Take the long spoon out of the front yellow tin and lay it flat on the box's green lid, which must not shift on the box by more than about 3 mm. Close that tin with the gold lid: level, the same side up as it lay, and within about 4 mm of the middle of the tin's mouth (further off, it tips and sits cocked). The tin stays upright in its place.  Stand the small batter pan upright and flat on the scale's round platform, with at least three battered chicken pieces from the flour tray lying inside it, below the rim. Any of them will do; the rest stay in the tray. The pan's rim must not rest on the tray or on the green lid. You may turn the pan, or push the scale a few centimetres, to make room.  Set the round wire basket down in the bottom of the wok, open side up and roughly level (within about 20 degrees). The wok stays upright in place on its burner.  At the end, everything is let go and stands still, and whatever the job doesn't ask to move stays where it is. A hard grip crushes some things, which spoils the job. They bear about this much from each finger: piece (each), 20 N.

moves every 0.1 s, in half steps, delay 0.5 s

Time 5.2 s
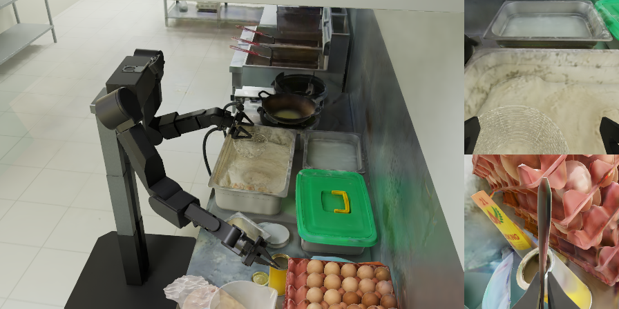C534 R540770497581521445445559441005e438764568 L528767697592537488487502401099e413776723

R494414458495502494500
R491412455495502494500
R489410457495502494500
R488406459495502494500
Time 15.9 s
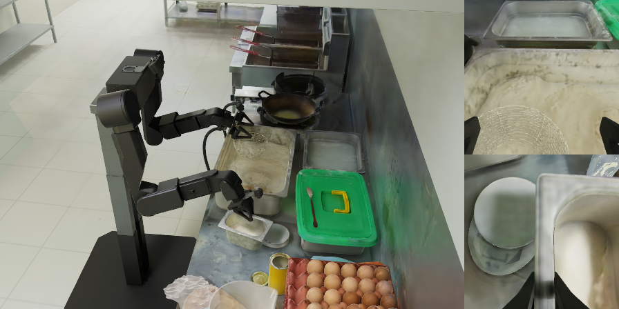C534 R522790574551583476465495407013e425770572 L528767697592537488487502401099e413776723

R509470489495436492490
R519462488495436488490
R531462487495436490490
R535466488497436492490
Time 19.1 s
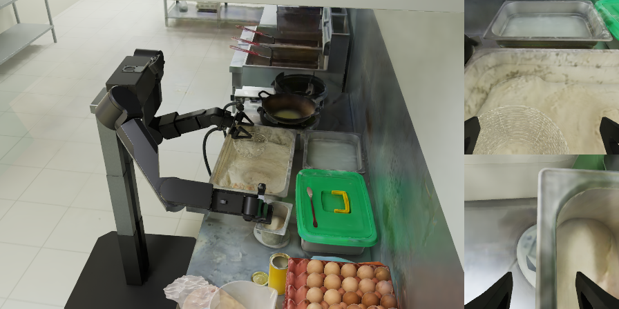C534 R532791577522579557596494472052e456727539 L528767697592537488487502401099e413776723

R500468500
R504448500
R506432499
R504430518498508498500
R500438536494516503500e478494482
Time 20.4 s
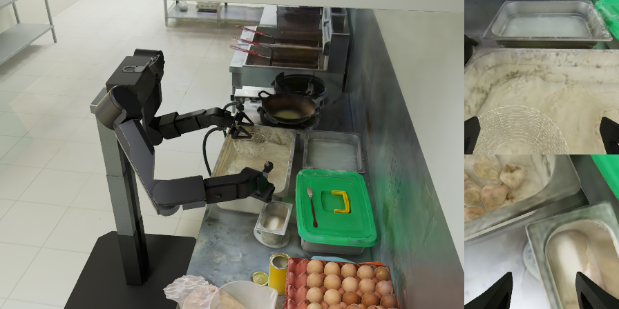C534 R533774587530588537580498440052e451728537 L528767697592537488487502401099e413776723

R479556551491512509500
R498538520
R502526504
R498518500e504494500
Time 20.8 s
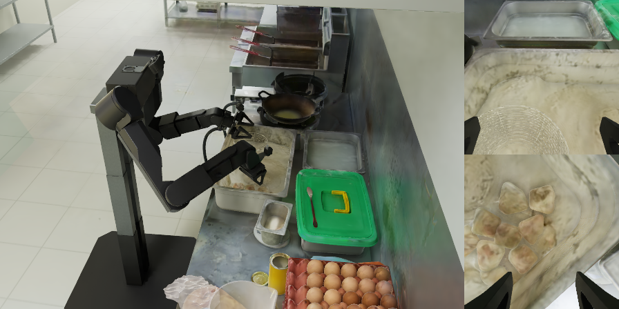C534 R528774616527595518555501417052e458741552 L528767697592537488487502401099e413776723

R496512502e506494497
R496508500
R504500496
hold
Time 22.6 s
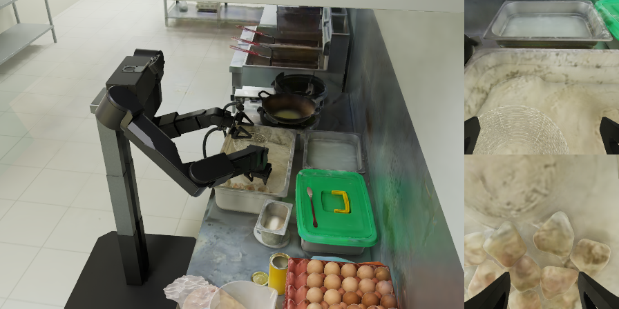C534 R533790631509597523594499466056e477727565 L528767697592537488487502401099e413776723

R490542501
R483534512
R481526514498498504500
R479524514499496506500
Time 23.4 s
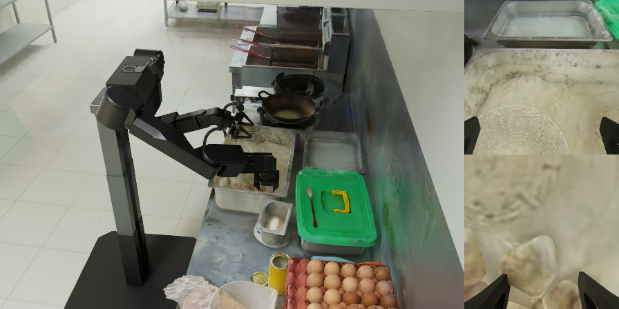C534 R540802632504598521599498488056e486721580 L528767697592537488487502401099e413776723

R485516512500498502495
R485518508500498502495
R487518507500500504495
R487516507500500502495
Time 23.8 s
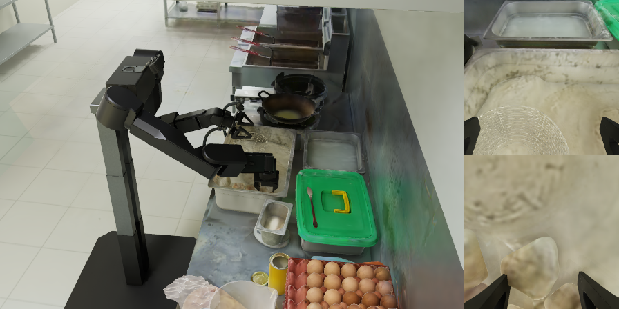C534 R540803632503598521599499489054e486721581 L528767697592537488487502401099e413776723

R487516509500500502495
R489516507500500502495
R489516507500500504495
R488514505500500502495
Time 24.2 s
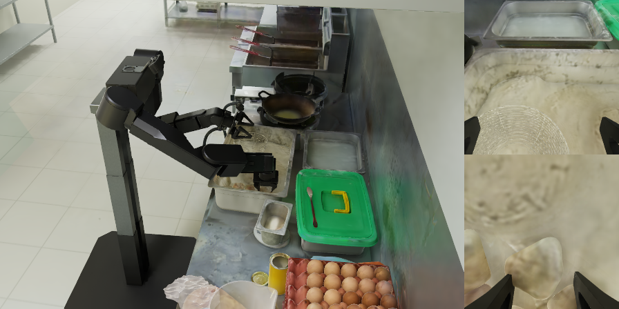C534 R539803632503598520599499490048e486721581 L528767697592537488487502401099e413776723

R490514505500502502495
R490516505500502502495
R490516505500502502495
R490514503500502502495
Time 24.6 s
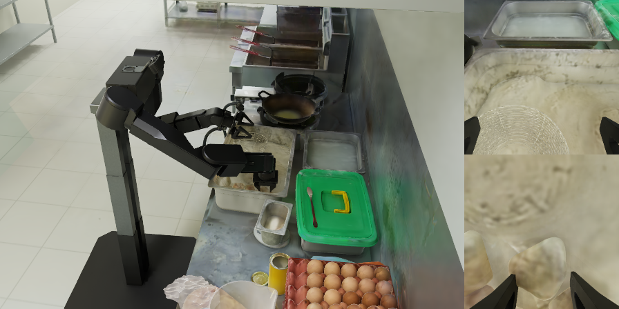C534 R539803633503598520600499490041e486721581 L528767697592537488487502401099e413776723

R490514503500502502495
R492514503500502502495
R492514503502502502495
R492516503500502502495
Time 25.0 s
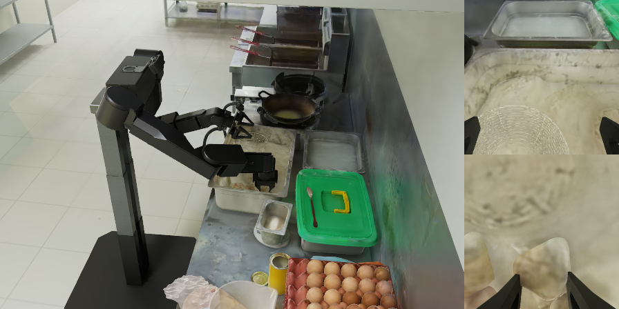C534 R539803633503598520600499491035e486721581 L528767697592537488487502401099e413776723

R492516501500502502522
R492516501500502502522
R488516501500500504515
R492510501
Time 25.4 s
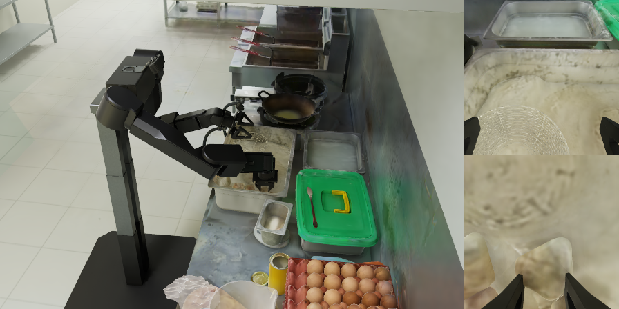C534 R539803633503598520600499491032e486721581 L528767697592537488487502401099e413776723

hold
hold
hold
hold
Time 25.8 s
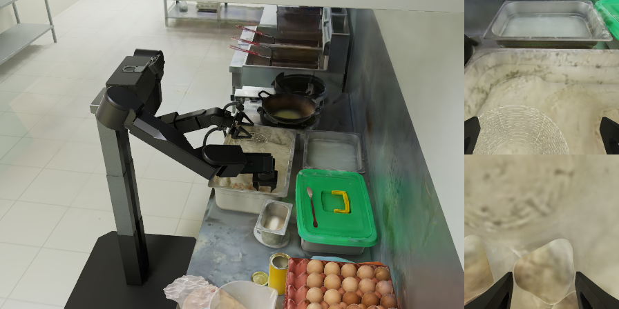C534 R538804633503598521599499489051e486722581 L528767697592537488487502401099e413776723

hold
R498502502
R498502502500500500495
R498502502500500500495
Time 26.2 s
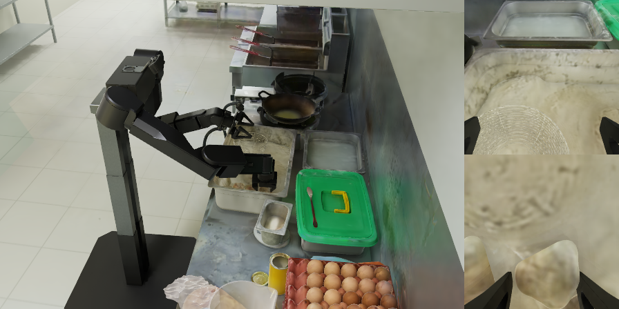C534 R538805633502598521599500489052e486722582 L528767697592537488487502401099e413776723

R498502502500500500495
R498502500500500500495
R498500500500500500495
R498502500500500500495
R496500500500500500495
R496500500500500500495
R496500500500500502495
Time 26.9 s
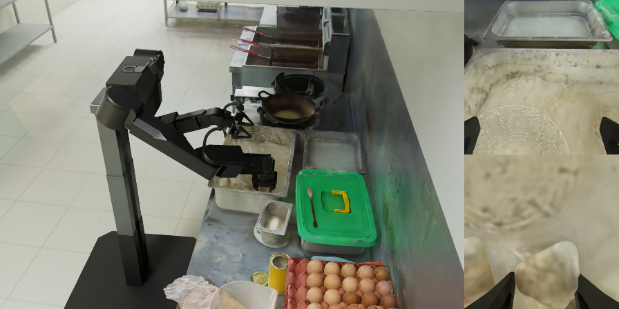C534 R538805633502598521599500489047e486722582 L528767697592537488487502401099e413776723

R498502498500500502495
R498500500500500500495
R498500498500500500495
R498500500502500500495
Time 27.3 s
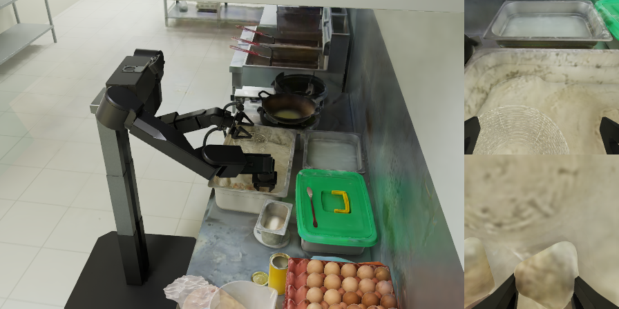C534 R538805633502598521599500489040e486722582 L528767697592537488487502401099e413776723

R498502498500500502495
R498502496500500502508
hold
R502486498
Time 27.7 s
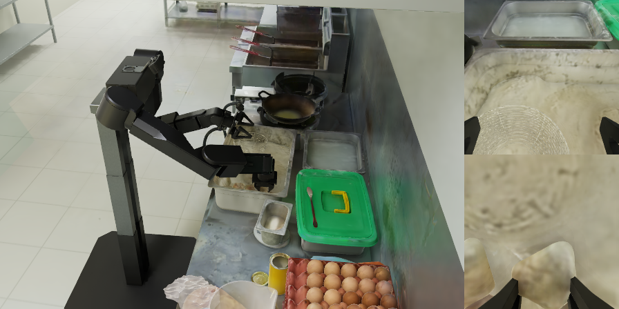C534 R538805633502598520599500489035e486722582 L528767697592537488487502401099e413776723

R504472498
R506456499
R514444499
R518418498503502494500
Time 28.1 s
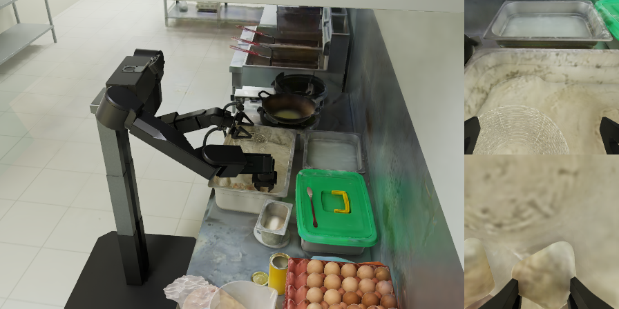C534 R538805633502598520599500489035e486722582 L528767697592537488487502401099e413776723

R522390500503504494500
R527362489505504491500
R530352477505506489500
R534382428505508489500
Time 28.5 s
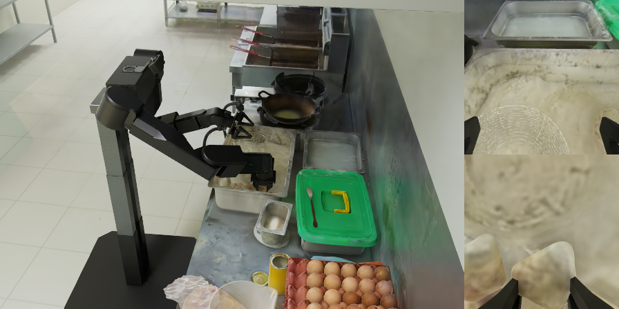C534 R536803633499598518599503490035e485722580 L528767697592537488487502401099e413776723

R536414389503510490500
R541450355501516494500
R542464345499516494500
R548470346499520494500
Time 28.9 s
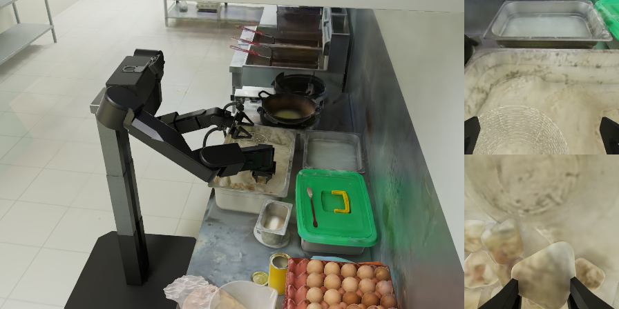C534 R535788632498598518599505487035e484719572 L528767697592537488487502401099e413776723

R549470342499520492500
R546484364499518494500
R540500387497518494500
R530524438500512496500e507502511
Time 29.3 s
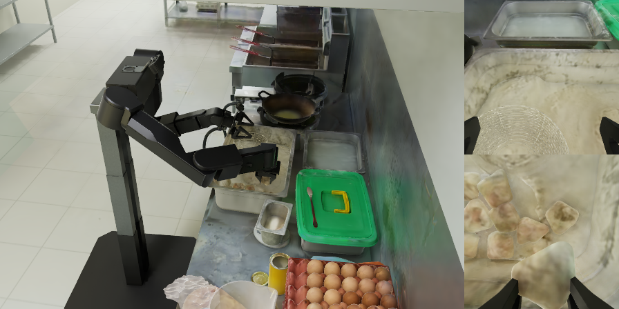C534 R538778612500598520598503482035e480712559 L528767697592537488487502401099e413776723

R522538478502506496500
R517544510506504497500
R503554514
R504538502
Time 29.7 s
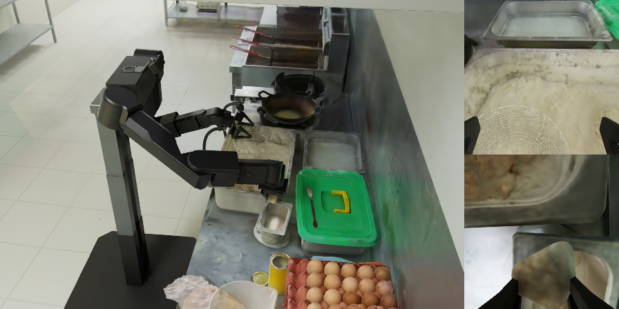C534 R543780586503598519597502474035e477708553 L528767697592537488487502401099e413776723

R503526494
R508510495
R506500501
R506494501498500498514
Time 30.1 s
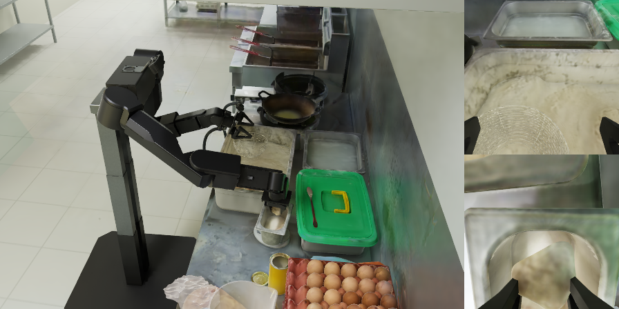C534 R546788581506598520596500471035e479710556 L528767697592537488487502401099e413776723

R506494501500500498509
R506494503
R506494501
R506494501
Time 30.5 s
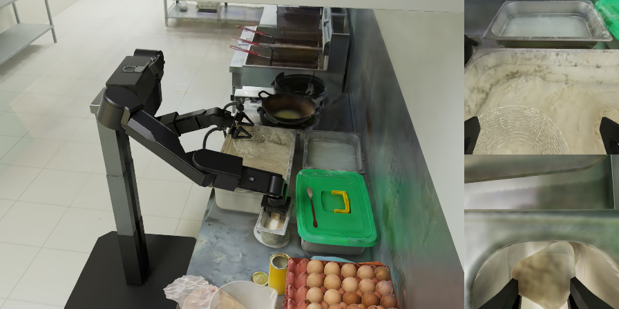C534 R546793581505598520595501470035e480712559 L528767697592537488487502401099e413776723

R506494501
R506494501
R506494501
R504496500
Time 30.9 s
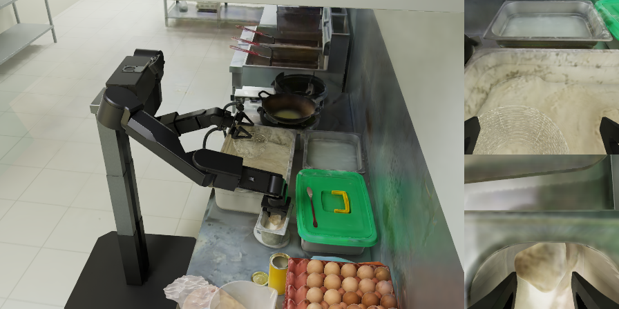C534 R546794581505598520595501470044e481712559 L528767697592537488487502401099e413776723

R504494498
R504494498
R504496498
R504496498
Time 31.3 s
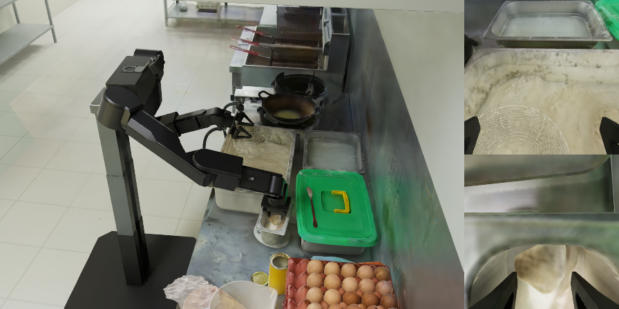C534 R546794581505598520595501470044e481712559 L528767697592537488487502401099e413776723

R504496498
R502496500
hold
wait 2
R500484500
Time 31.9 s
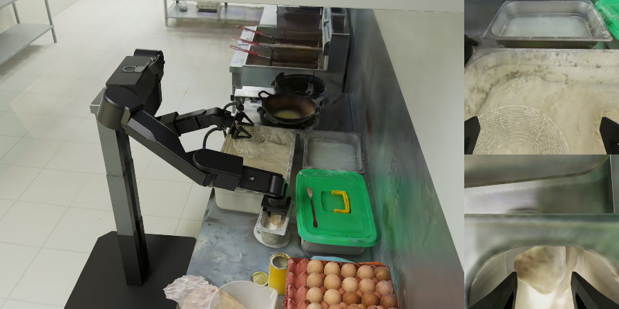C534 R546793581506598520595501470044e481712560 L528767697592537488487502401099e413776723

R500468500
R502438504
R506416499
R508414519499510492500
R507424546499520488500
R493460601496532484504
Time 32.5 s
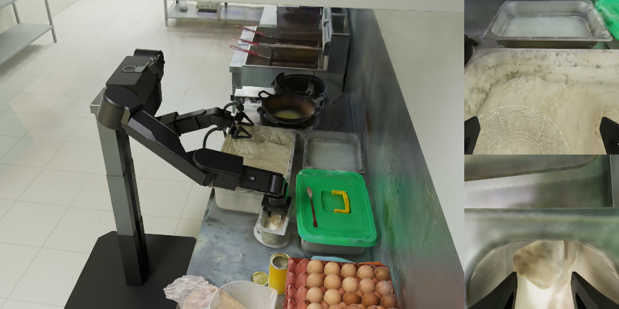C534 R546793580505598518595501470044e480711559 L528767697592537488487502401099e413776723

R478500635494546485500
R464522669497546486507
R471516678494548485505
R480524669498538484505
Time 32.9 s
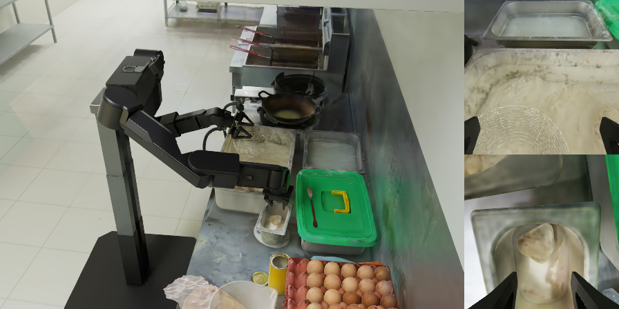C534 R548778581508599515592498462044e477710553 L528767697592537488487502401099e413776723

R481544643499532488500
R477562571498520498500e512532559
R479568526499504506500e503514524
R488548483497504506500
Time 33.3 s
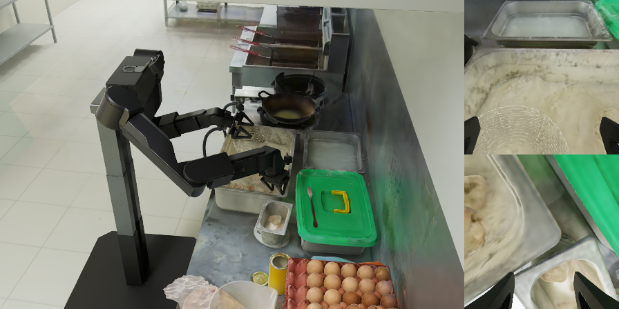C534 R548775600523597498567482428049e474720554 L528767697592537488487502401099e413776723

R496524480498506504500
R493516489
R491516491
R491516491
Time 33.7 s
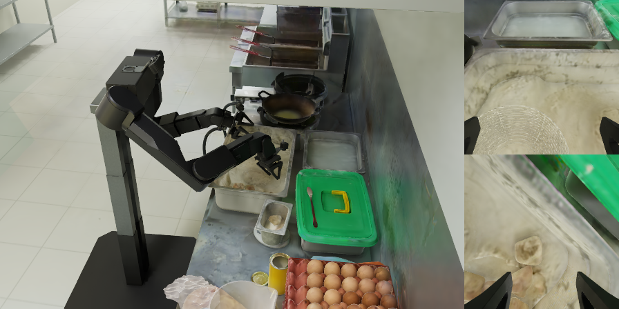C534 R547780625532595493552476418053e478729570 L528767697592537488487502401099e413776723

R491516491
R491516491
R493512491
R497506494
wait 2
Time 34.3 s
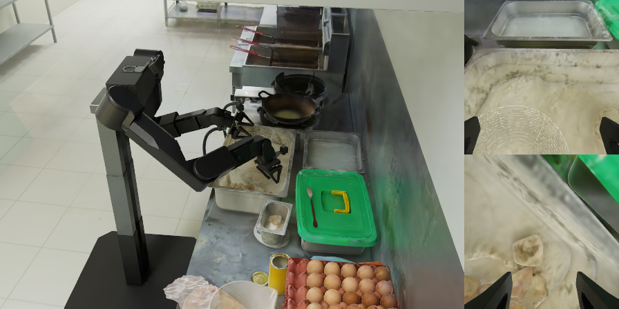C534 R547783624531595491551476417053e478729571 L528767697592537488487502401099e413776723

hold
R498518502
R496538502
R494562503
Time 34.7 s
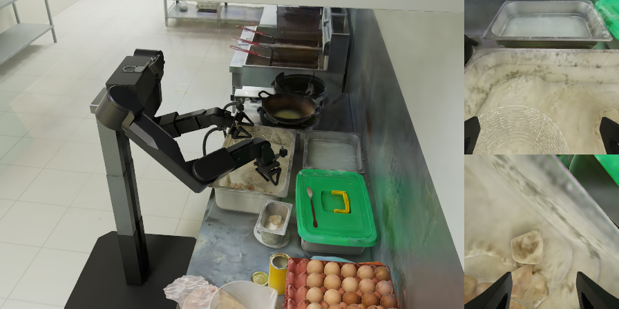C534 R546785623529595491551476417053e478730570 L528767697592537488487502401099e413776723

R494574505
R495566511
R494556515
R499538512
R499526510
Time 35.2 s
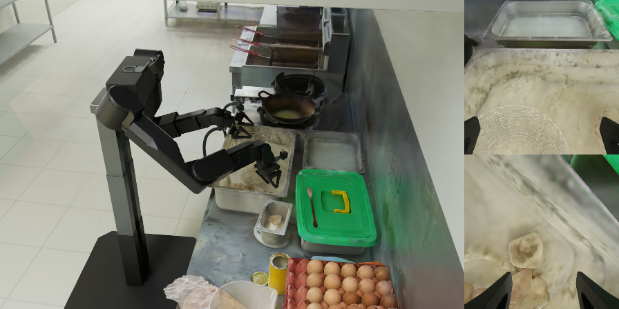C534 R546789622530595492549477416053e477732571 L528767697592537488487502401099e413776723

R499514512
R499506512
R500502514
R500500514
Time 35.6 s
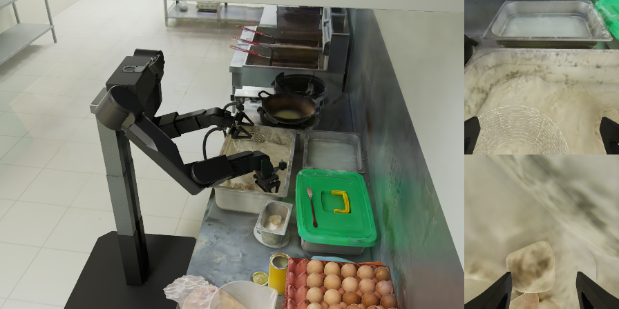C534 R545800621529595491549477416053e476736573 L528767697592537488487502401099e413776723

R500500514500496498495
R499502512500496498495
R499500512500498500495
R499500506500498500495e506492501
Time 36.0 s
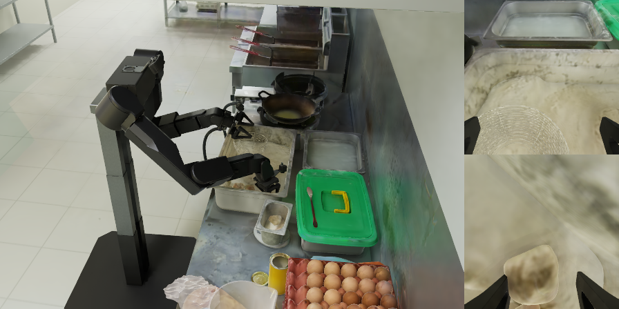C534 R545803621529595491548477415053e476736575 L528767697592537488487502401099e413776723

R498500504500498500495
R500496502500498500495
R502494500500500500495
R502494500502500500495
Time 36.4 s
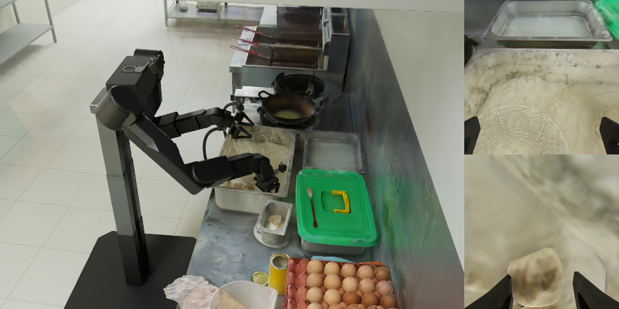C534 R546803622530595491549476416047e476736575 L528767697592537488487502401099e413776723

R504494498500500500495
R504494496500502500495
R504494496500502500495
R504494496500500498495
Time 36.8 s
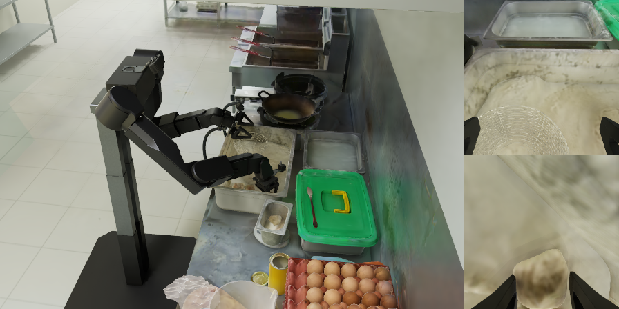C534 R545804623530595491550476417039e476736576 L528767697592537488487502401099e413776723

R504496498500500498495
R503496494500500500495
R503498494500502500495
R505496493500502498495
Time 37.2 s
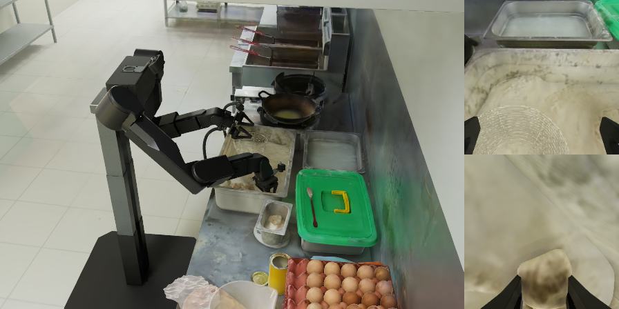C534 R545804623529595491550477417032e476736576 L528767697592537488487502401099e413776723

R504496496500500498508
R504496496
R504498496
R502500496
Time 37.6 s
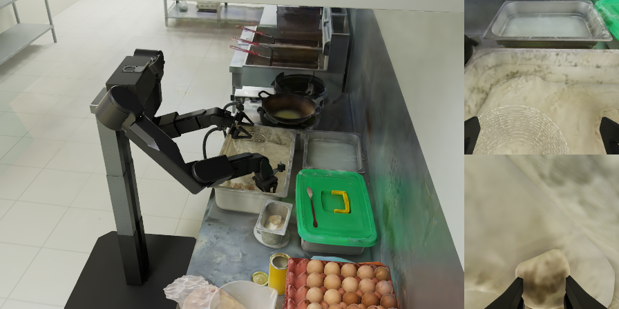C534 R545804624529595491550477417029e476736576 L528767697592537488487502401099e413776723

hold
hold
R502486502
R504474502
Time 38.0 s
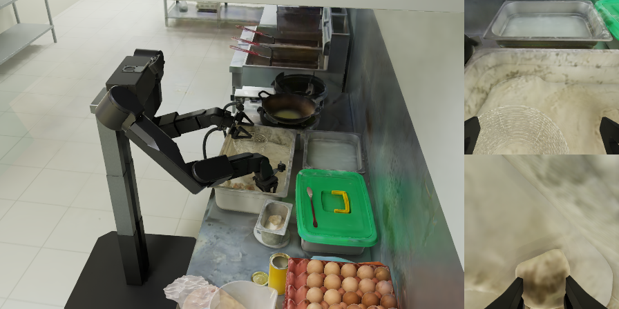C534 R545803623529595491550477417029e476736575 L528767697592537488487502401099e413776723

R508458501
R509452505
R503438508502504500500
R499424508502510502500
R500402502506516499500
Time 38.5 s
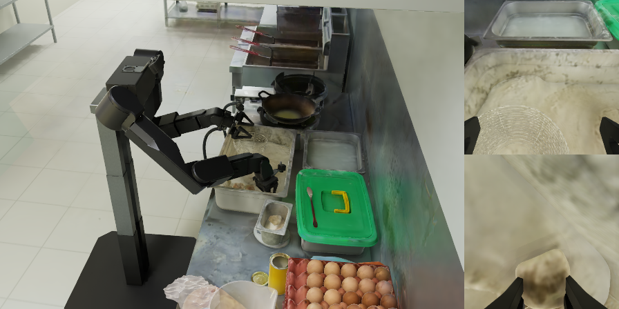C534 R545803622529595491550477417029e476735575 L528767697592537488487502401099e413776723

R501388494506520499500
R497408452504532504500e508450459
R497432418505540506500e500448448
R497466376499544506500
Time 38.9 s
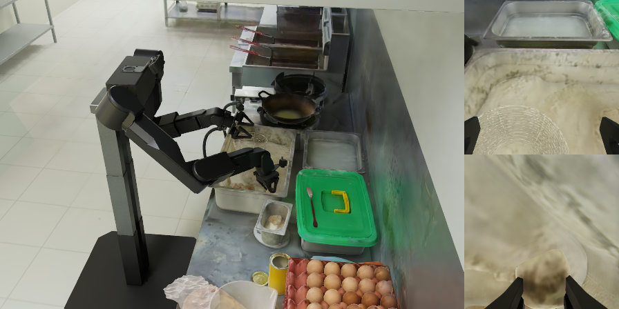C534 R545793621527595487547475415029e478731572 L528767697592537488487502401099e413776723

R489494364501548508500
R484506369503550510500
R488504367501550510500e484460447
R495498362499548510500e487456455
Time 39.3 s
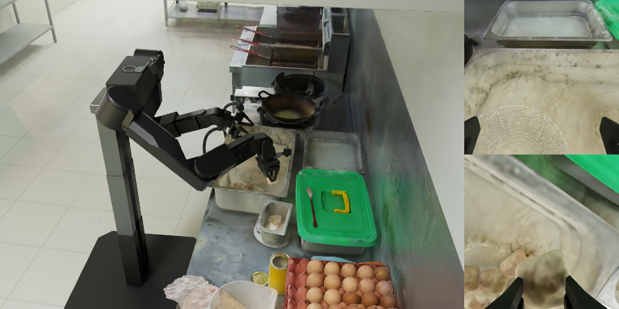C534 R545776615522596485530479407029e479725567 L528767697592537488487502401099e413776723

R497500362497548508500
R495530400499536506500
R493554438501524506500
R492572479503512506500e506514515
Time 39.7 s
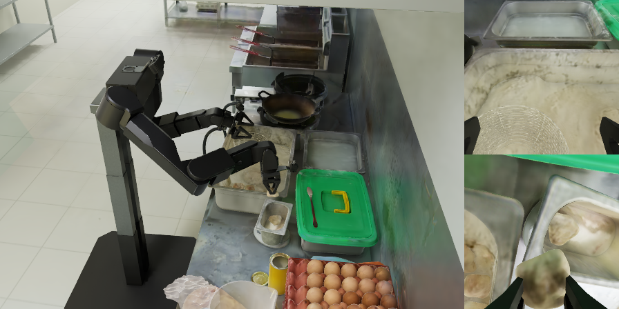C534 R542774590510598481499481402029e475719556 L528767697592537488487502401099e413776723

R486592503503504508500e509522525
R487584511497498508500
R490576515
R485566514503500506500
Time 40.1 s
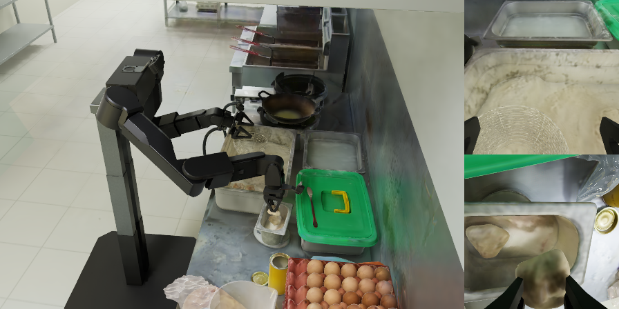C534 R542775566502597477473478406029e473714549 L528767697592537488487502401099e413776723

R483556510503502506500
R485536512503502506500e505504512
R488526517505500506500e509496511
R495512511498496502514
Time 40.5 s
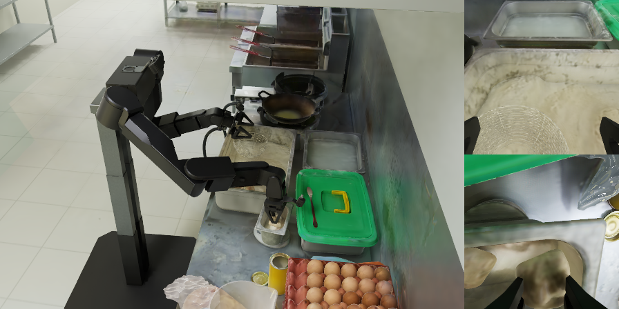C534 R543786563501597477470479407029e474716552 L528767697592537488487502401099e413776723

R505498510500498500509
R505498510
R503502510
R501504510
